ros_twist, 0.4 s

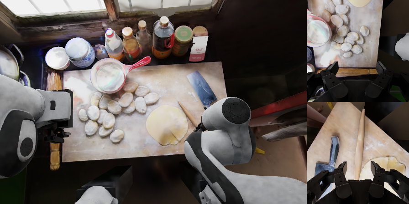R 297 -208 123, 0 -1 -100, -62 78 -1, 54. L 327 272 320, -1 -2 -100, -100 -2 1, 85. Camera 232 5 908, 22 -1 -98, -7 -100 0

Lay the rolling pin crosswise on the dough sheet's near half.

right_twist: {linear: {x: 0.000, y: 0.002, z: -0.018}, angular: {x: -0.01, y: 0.00, z: -0.12}}
right_gripper: {position: 0.054}
left_twist: {linear: {x: 0.000, y: 0.000, z: 0.000}, angular: {x: 0.00, y: 0.00, z: 0.00}}
left_gripper: {position: 0.085}
